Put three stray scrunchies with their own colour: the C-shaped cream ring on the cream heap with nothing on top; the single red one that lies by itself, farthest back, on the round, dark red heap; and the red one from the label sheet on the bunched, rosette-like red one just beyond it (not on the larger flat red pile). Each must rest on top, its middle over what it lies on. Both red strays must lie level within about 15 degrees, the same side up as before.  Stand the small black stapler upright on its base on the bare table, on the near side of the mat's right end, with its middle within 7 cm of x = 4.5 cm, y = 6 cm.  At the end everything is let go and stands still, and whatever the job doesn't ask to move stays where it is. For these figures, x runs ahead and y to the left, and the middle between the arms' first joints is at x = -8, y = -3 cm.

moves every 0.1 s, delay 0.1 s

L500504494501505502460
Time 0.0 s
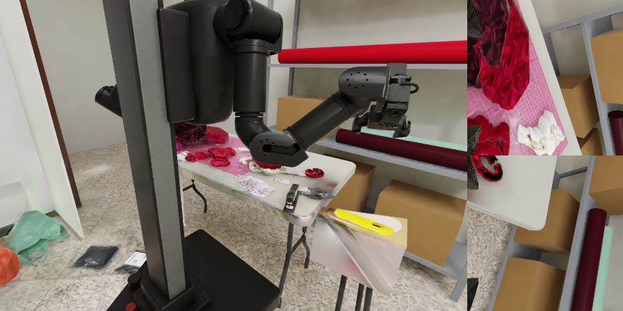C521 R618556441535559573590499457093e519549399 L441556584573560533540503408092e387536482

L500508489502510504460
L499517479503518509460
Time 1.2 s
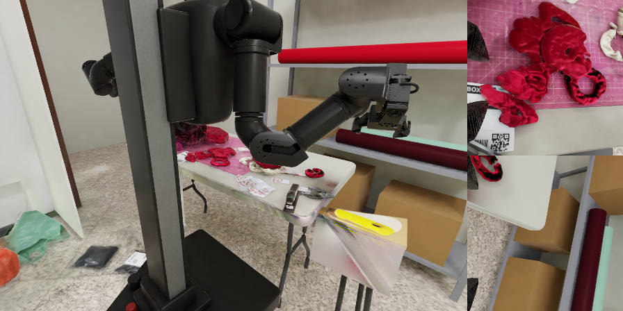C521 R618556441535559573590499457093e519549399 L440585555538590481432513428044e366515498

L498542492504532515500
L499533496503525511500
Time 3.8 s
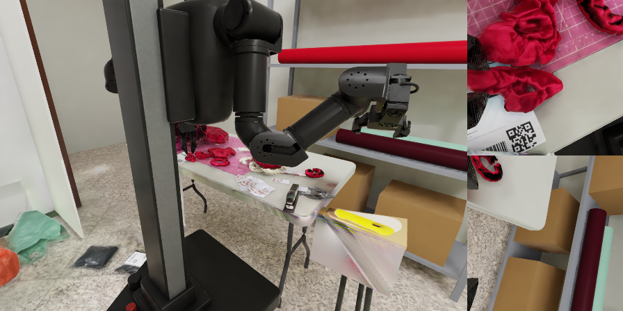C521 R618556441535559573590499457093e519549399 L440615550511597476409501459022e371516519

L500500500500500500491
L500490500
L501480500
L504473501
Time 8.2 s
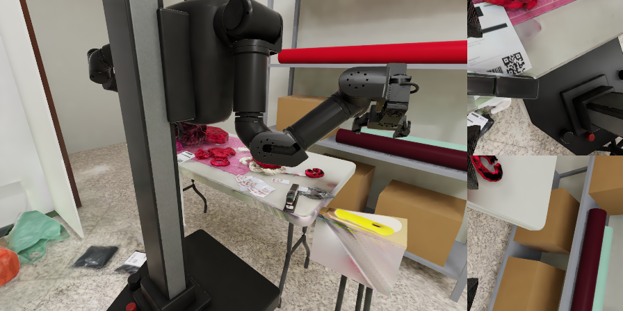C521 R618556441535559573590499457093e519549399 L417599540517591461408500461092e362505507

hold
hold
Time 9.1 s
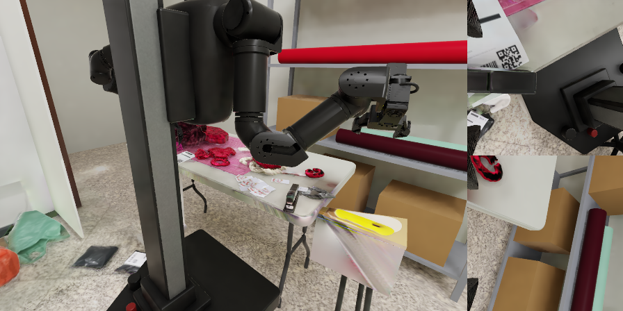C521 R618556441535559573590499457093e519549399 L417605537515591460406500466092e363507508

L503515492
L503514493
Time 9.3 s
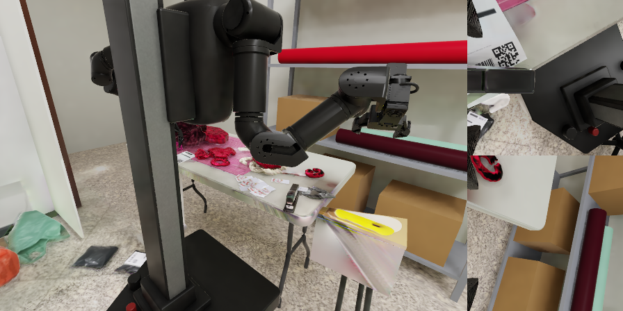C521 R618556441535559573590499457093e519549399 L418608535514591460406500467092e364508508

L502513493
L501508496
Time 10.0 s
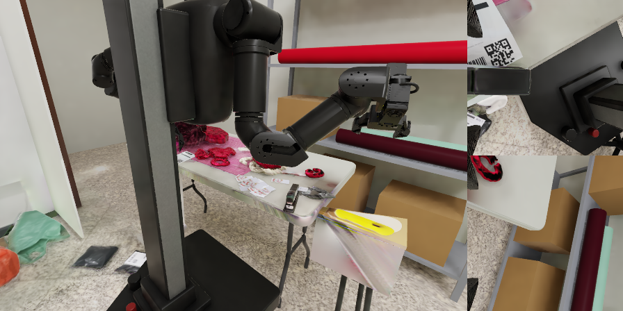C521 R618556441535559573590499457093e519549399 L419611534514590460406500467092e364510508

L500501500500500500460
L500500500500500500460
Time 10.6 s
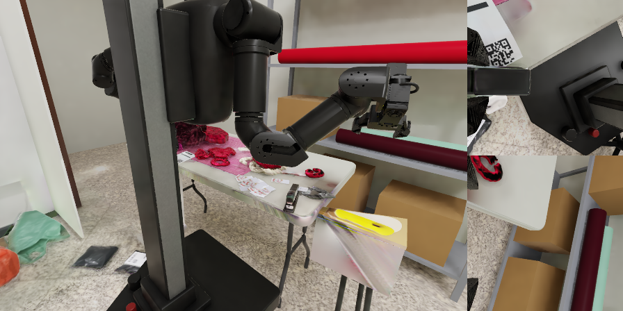C521 R618556441535559573590499457093e519549399 L419611533514590460406500467028e364510508

L500500500500500500485
L500500500500500500485
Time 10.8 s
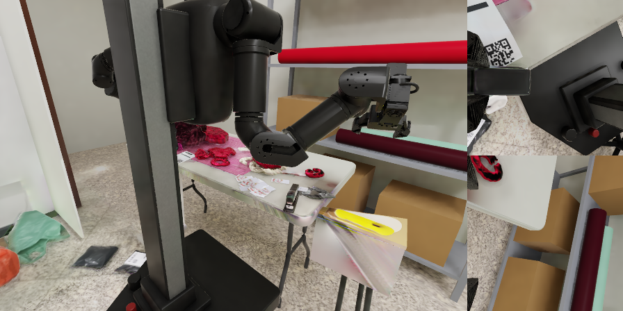C521 R618556441535559573590499457093e519549399 L419611533514590460406500467028e364510508

L500500500500500500485
L500491500
L501482500
L505478499501496500490
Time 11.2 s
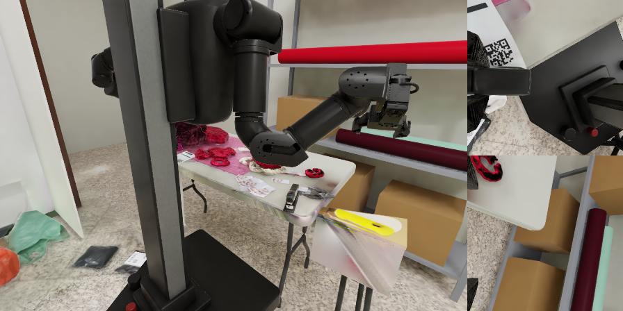C521 R618556441535559573590499457093e519549399 L419608533514590459406500467028e363509506

L508478498501492500490
L506486498500495500490
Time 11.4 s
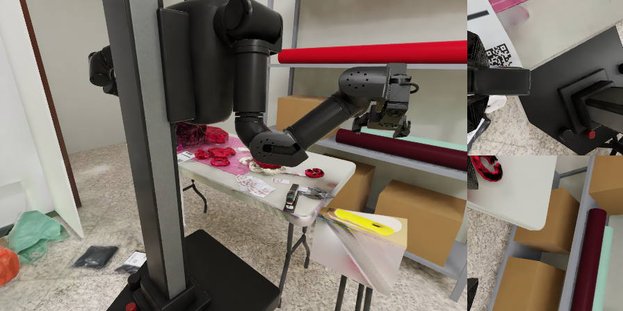C521 R618556441535559573590499457093e519549399 L420604533516591461408500462028e363507504

L502495500
hold
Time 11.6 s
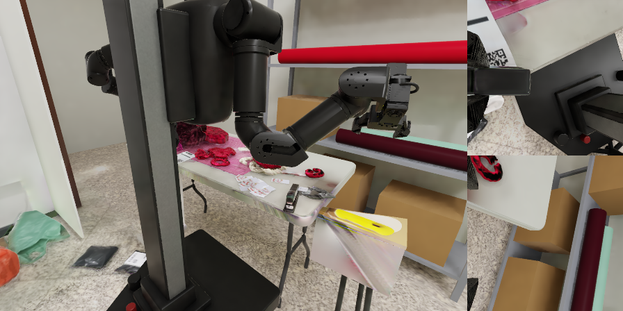C521 R618556441535559573590499457093e519549399 L421603533517591461408500460028e362507502

hold
L509499495500496500490
L518498489500493500490
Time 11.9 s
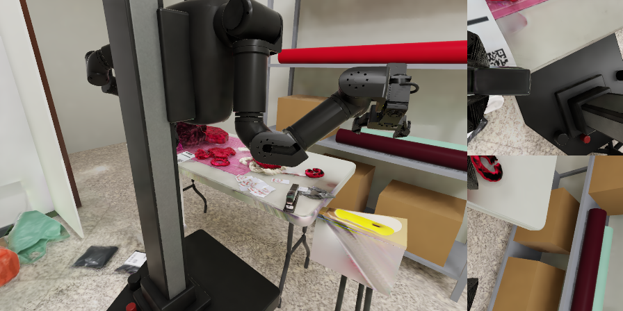C521 R618556441535559573590499457093e519549399 L422603533517591462409500458028e362508501

L534498476500487499490
L546498469500483499490
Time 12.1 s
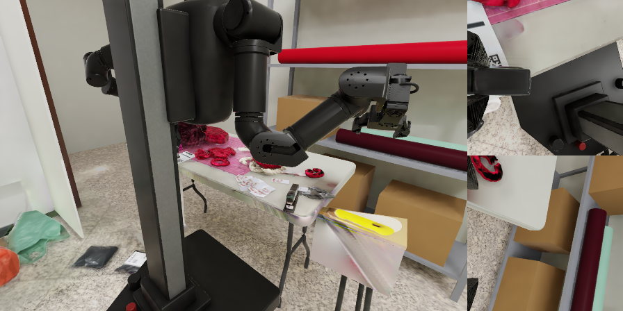C521 R618556441535559573590499457093e519549399 L427603529520591464413499450028e363509495

L556496461499480498490
L560495460499479498490
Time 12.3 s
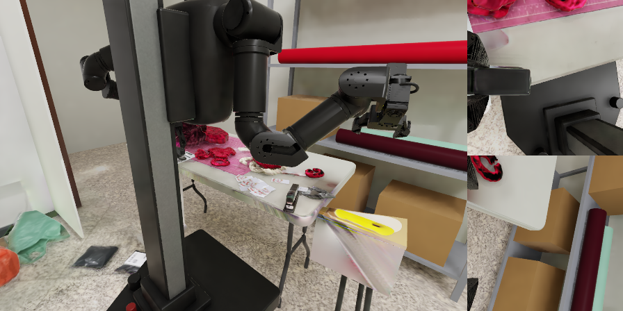C521 R618556441535559573590499457093e519549399 L437603523525591468421499438028e366513486

L562495459499485498490
L563494458499491497490
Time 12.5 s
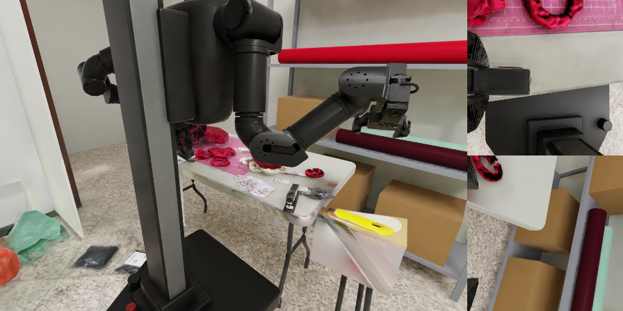C521 R618556441535559573590499457093e519549399 L448602515528592471430499429028e370517478

L563494458499495497490e519520490
L562495457498497498490e519523498
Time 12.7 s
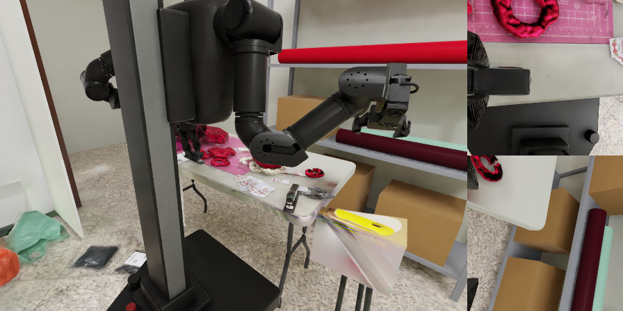C521 R618556441535559573590499457093e519549399 L459602508530591473434500425028e375521474

L553500463499499498490
L546505467499499497490
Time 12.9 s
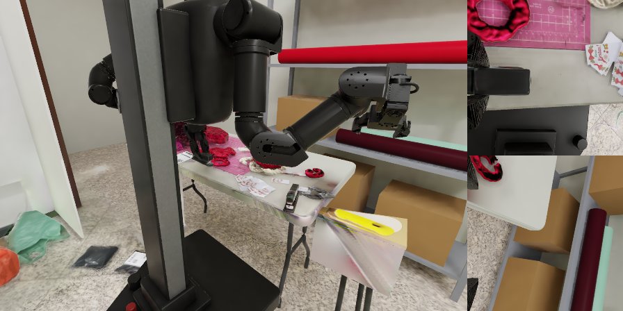C521 R618556441535559573590499457093e519549399 L470602501531591474435500424028e379525473

L526516480e510513508
L512522491498499499490e500507519
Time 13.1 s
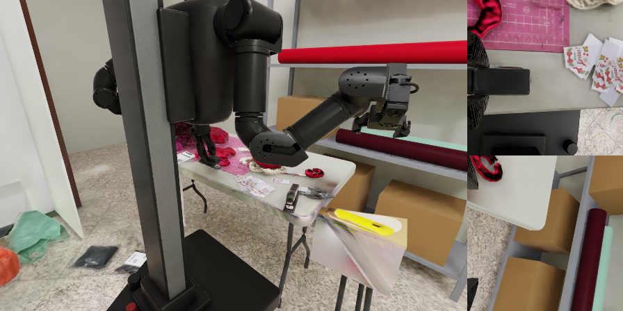C521 R618556441535559573590499457093e519549399 L476605497533590473436501423028e381528474

L499521499
L500515499
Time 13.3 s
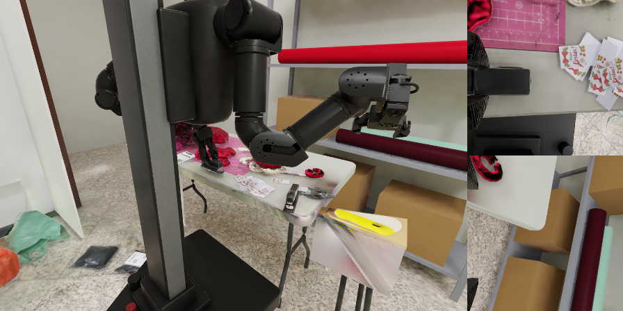C521 R618556441535559573590499457093e519549399 L476609497532591473436500423028e382530476

L500507499
L501502499e497500507
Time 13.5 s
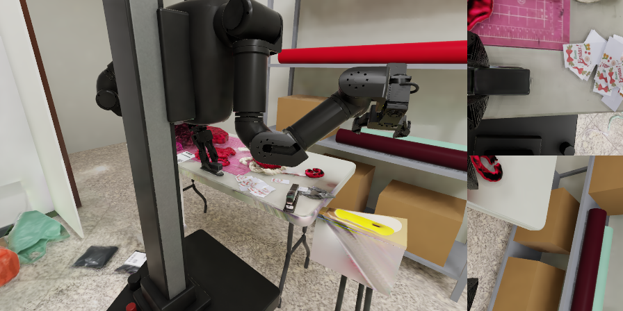C521 R618556441535559573590499457093e519549399 L476611497532591473436499423028e382530477

Le497499507
hold
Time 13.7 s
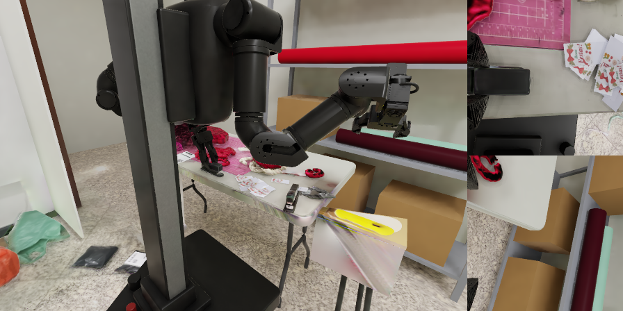C521 R618556441535559573590499457093e519549399 L476611497532591473436499423028e381530478

hold
hold
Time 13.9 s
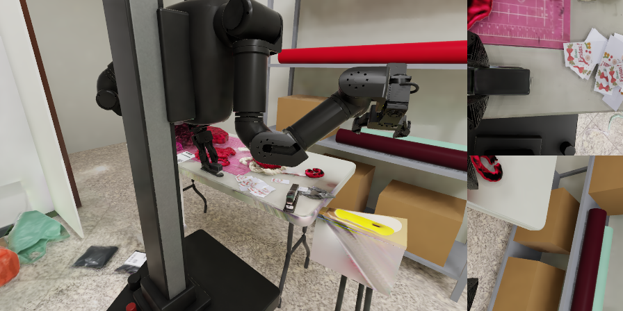C521 R618556441535559573590499457093e519549399 L476611496532591473436499423028e381530478

L501499500500500499519
L501499500500500499519
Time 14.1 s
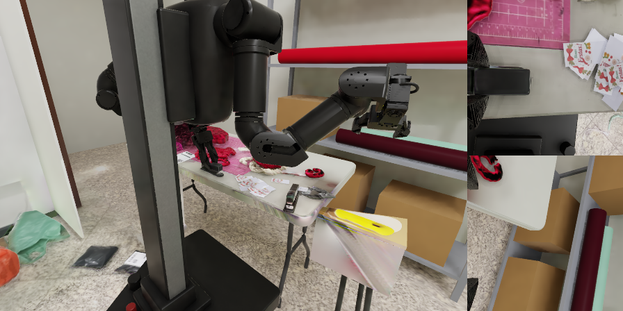C521 R618556441535559573590499457093e519549399 L476611496533590473436500423029e381530478

L499499501500500500516
L498500501500500501506e496499509
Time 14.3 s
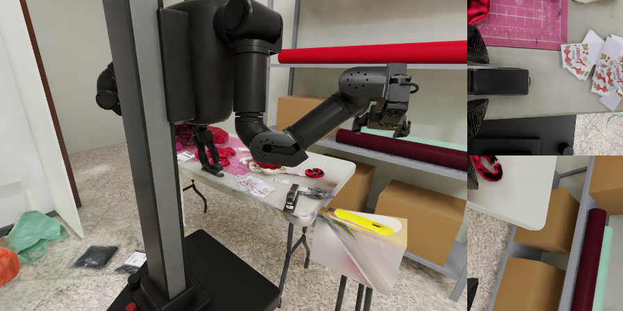C521 R618556441535559573590499457093e519549399 L476611496533590473436500423044e381530479

L499489500e495498509
L501478499
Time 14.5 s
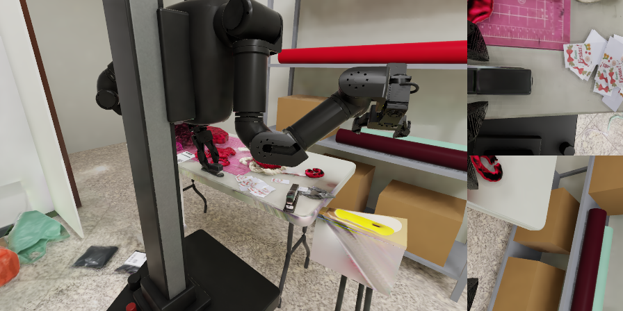C521 R618556441535559573590499457093e519549399 L476610497532591473436500423045e380530480

L504466503501493500500
L506460506501486502500
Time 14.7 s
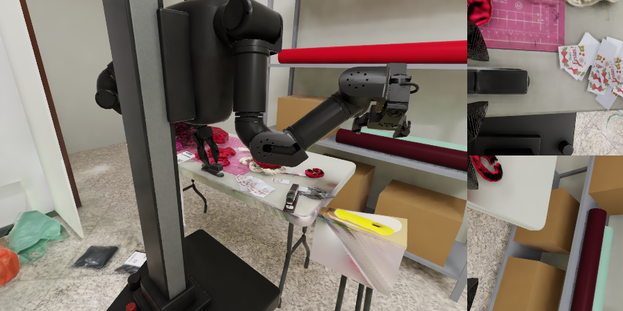C521 R618556441535559573590499457093e519549399 L476604498532591475438500421045e381529478

L525476520500481502500
L542496536500478502500e552542510
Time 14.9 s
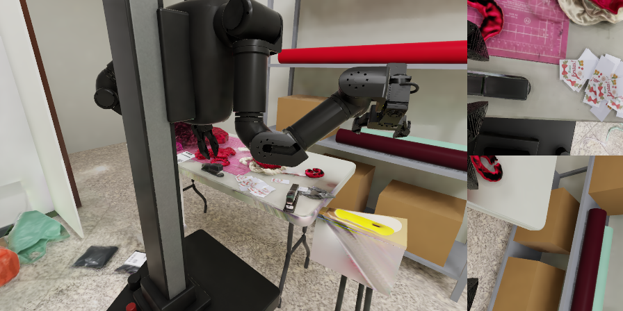C521 R618556441535559573590499457093e519549399 L478598501532592480449499414045e386533476

L550506546501477502500e562546524
L551507546502479502500
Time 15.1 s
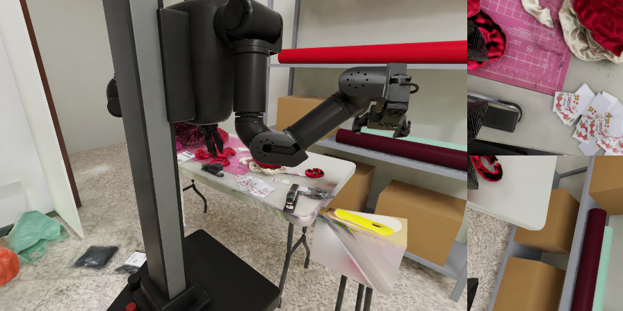C521 R618556441535559573590499457093e519549399 L487599511533593486465499406045e398541479

L550508545502479502500
L549508545501478502500e569522527
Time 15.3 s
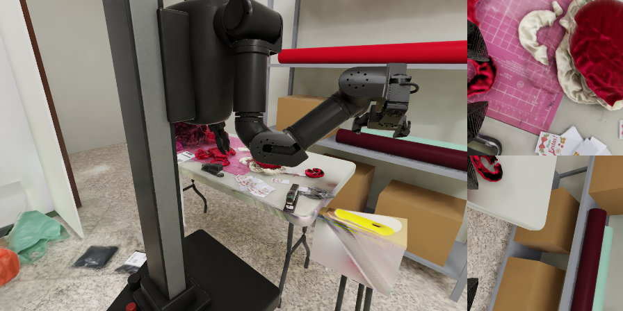C521 R618556441535559573590499457093e519549399 L497601520532594493479500402045e411547483

L542507541501481502500e560515533
L538505538502484503500
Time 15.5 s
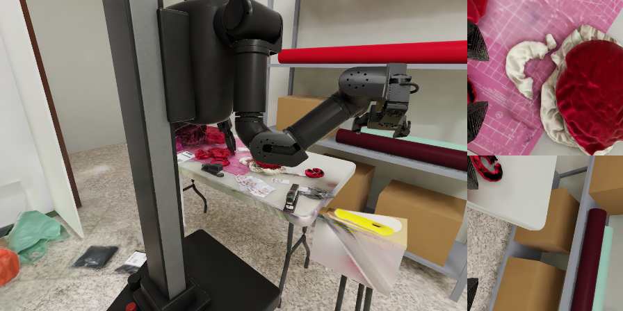C521 R618556441535559573590499457093e519549399 L503603527532595497491500400045e421550486

L526504524500489502500
L517502515500493500500e521501520
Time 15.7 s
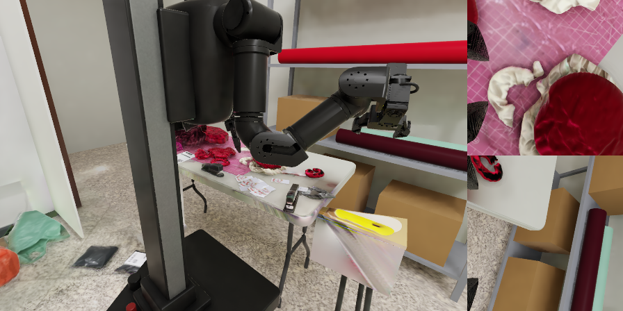C521 R618556441535559573590499457093e519549399 L511604534530595501502501400045e431551491

L506501508500496500500e506501515
L502500504
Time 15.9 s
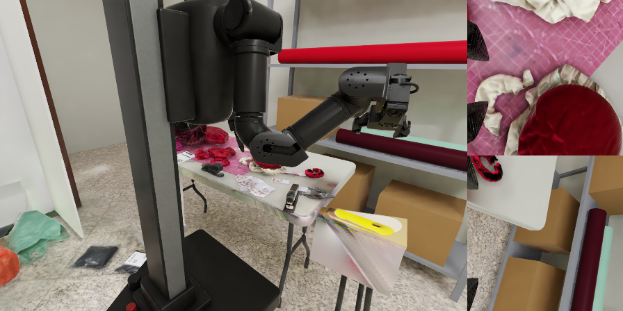C521 R618556441535559573590499457093e519549399 L512604536530595502505501400045e434552494

hold
hold
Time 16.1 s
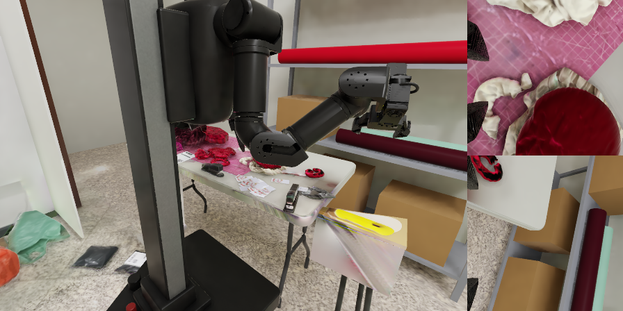C521 R618556441535559573590499457093e519549399 L512604536530595502505501400045e434552494

hold
L502508497
L504515495500499501500
L504518493
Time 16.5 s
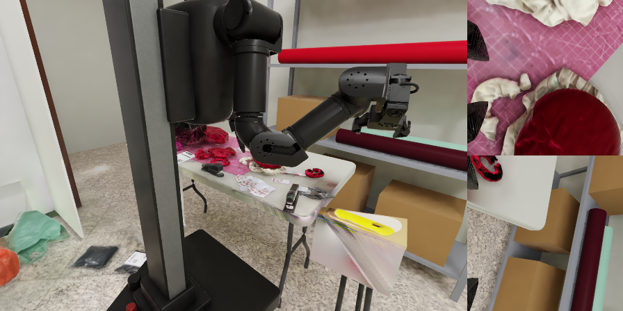C521 R618556441535559573590499457093e519549399 L513607536529596503506501400045e435552494

L505518494499499500500e501500503
L504517497e500500505
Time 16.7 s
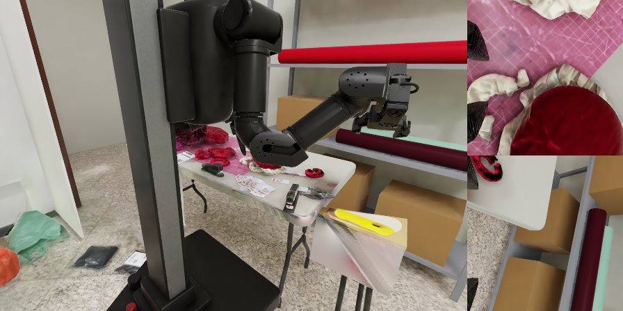C521 R618556441535559573590499457093e519549399 L515610534530596502507500400045e435551493

L503514500
L503513500
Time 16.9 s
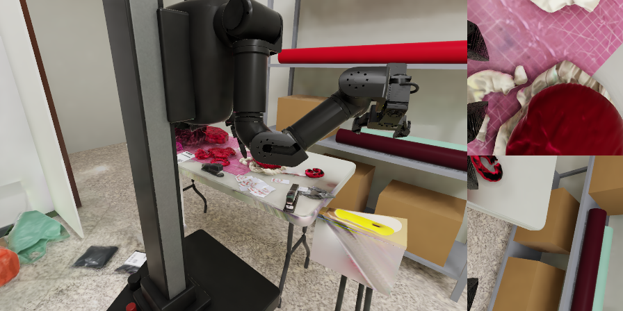C521 R618556441535559573590499457093e519549399 L515613535529596503507501400045e435551494

L503513500
L501508500
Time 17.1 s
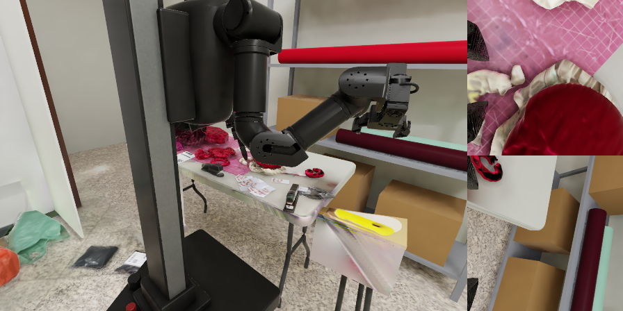C521 R618556441535559573590499457093e519549399 L516616534529596503507501400045e436551493

L500502500
hold
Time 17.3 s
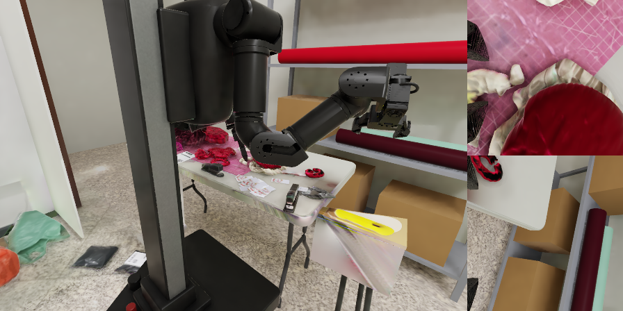C521 R618556441535559573590499457093e519549399 L516616535529596503507501400045e436551493

hold
L500501500499500501464
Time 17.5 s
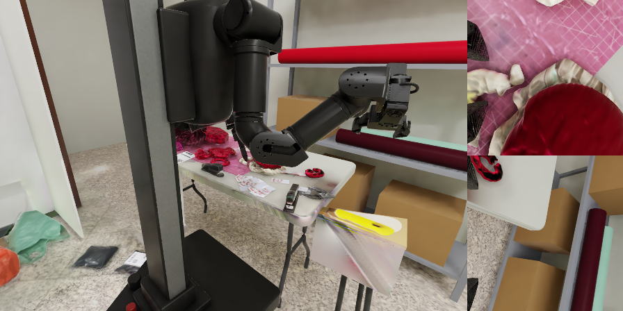C521 R618556441535559573590499457093e519549399 L516616535529596503507501400045e436551494

L500501500499500501464
L499501499500500500472
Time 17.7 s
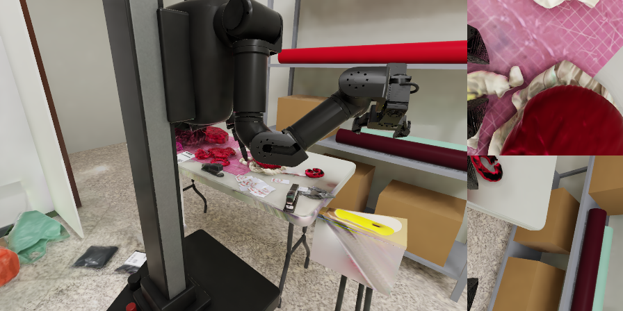C521 R618556441535559573590499457093e519549399 L517616536529596503507501400020e436551494

L498502497499500500489
L498502497499500501490
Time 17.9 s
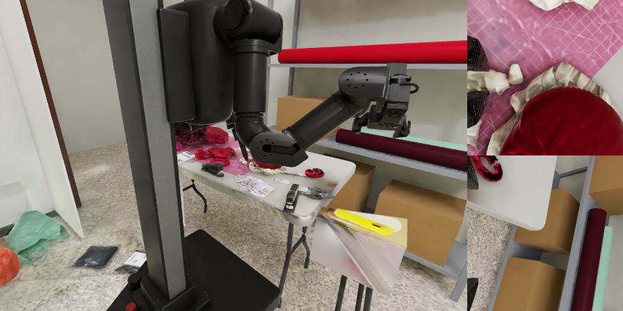C521 R618556441535559573590499457093e519549399 L517616535530595503507501400020e436551494

L498502497499500501490
L498502498499500501490
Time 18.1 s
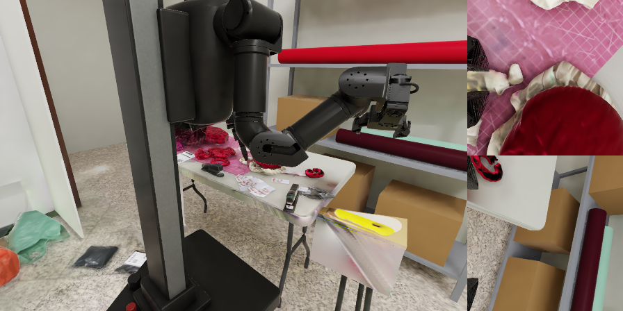C521 R618556441535559573590499457093e519549399 L517616535529596503507501400020e436551494

L498502498
L498502498
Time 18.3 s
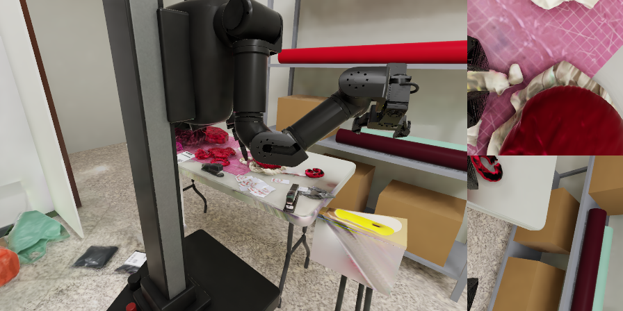C521 R618556441535559573590499457093e519549399 L517616535529596503507501400020e436551494

L498502498
L498502498
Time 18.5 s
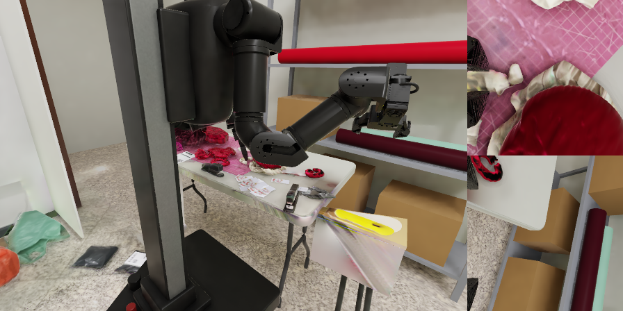C521 R618556441535559573590499457093e519549399 L517616535529596503507501400020e436551494

L498502498
L498502498
L498502498
L498502498
L498492498
L498481498
L503465505501505499490
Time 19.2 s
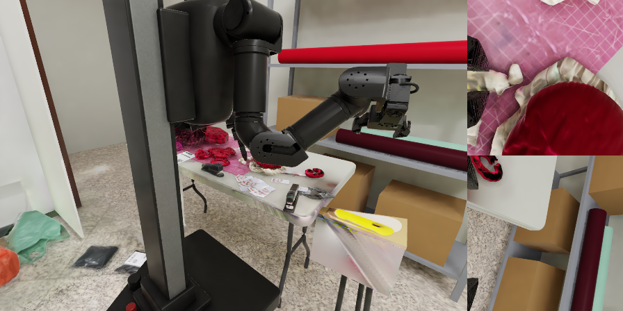C521 R618556441535559573590499457093e519549399 L515613534528596501507499400020e436551497

L506455509502509498490
L511460525503508499490
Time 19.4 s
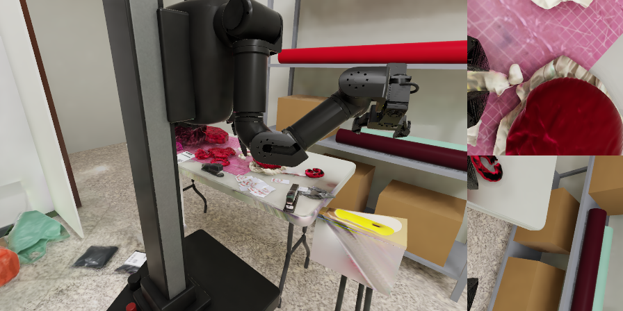C521 R618556441535559573590499457093e519549399 L516605534528596499501498400020e436551503

L517469537502507499490
L521476547502506500490e519491535
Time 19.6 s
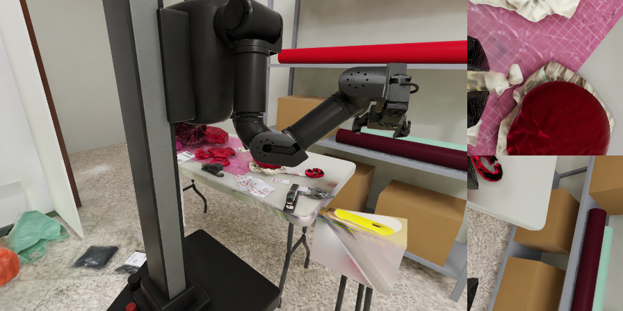C521 R618556441535559573590499457093e519549399 L519599540529596497496498400020e438550512

L521480550502504500490e521489533
L518484543502503500490e519490523
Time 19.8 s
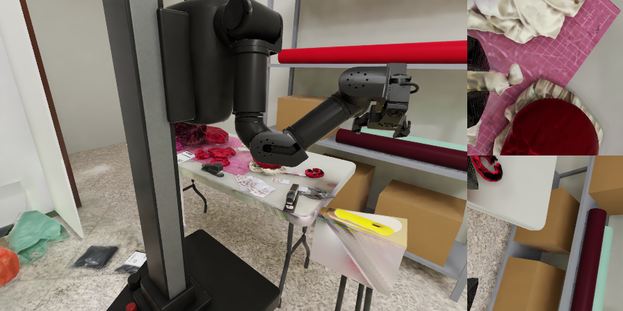C521 R618556441535559573590499457093e519549399 L523596549528596497492499400020e442548518

L514487534501502499490e514491517
L508492518
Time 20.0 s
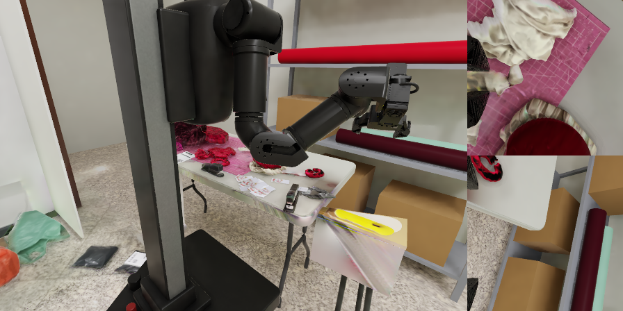C521 R618556441535559573590499457093e519549399 L525594555528596496490499401020e444546522

L503495510
L501498503
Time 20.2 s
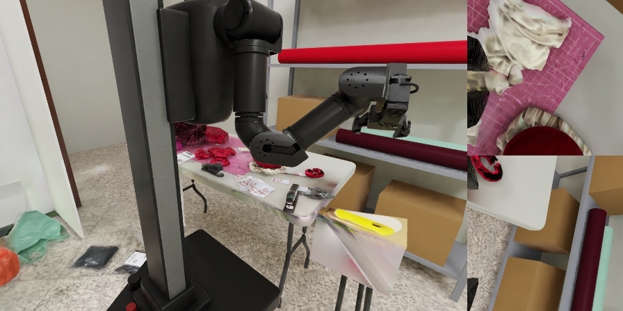C521 R618556441535559573590499457093e519549399 L526593557529596496490499401020e445545523

L501498502
L501497502
L501497502
L501498502
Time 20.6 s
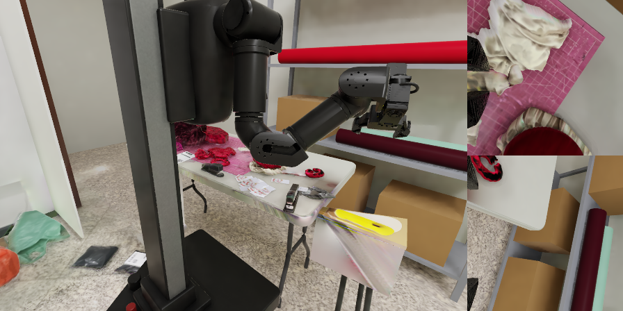C521 R618556441535559573590499457093e519549399 L526593557529596497490499401020e445545523

hold
hold
